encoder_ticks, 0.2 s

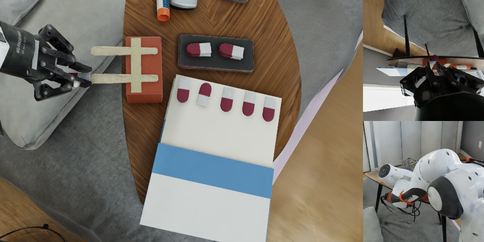R joints 42 1 -60 -127 -50 134 97, 527 -288 48, 9 -62 -78, 99 15 -1, 25. Camera 299 -480 629, 27 0 -96, 10 -99 3
2520,2059,1360,607,1479,3577,3150,25

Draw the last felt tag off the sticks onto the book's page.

2531,1993,1380,599,1435,3525,3178,0
